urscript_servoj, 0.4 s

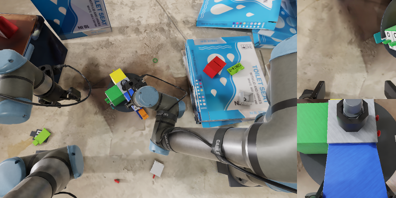R joints -16 -121 -119 -14 78 37, 343 67 168, 31 21 -93, 58 -81 1, 73. L joints -77 -67 -141 -67 86 -1, 282 355 291, -5 -9 -99, 25 -97 8, 87. Camera 75 7 945, 33 -1 -94, -1 -100 1
servoj([-0.2711, -2.1068, -2.0740, -0.2445, 1.3548, 0.6417]) # right
rq_move(42) # right
servoj([-1.3435, -1.1705, -2.4690, -1.1716, 1.5066, -0.0182]) # left
rq_move(2) # left

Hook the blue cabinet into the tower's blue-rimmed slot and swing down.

servoj([-0.2322, -2.1501, -2.1476, -0.0330, 1.2651, 0.6520]) # right
rq_move(161) # right
rq_move(0) # left
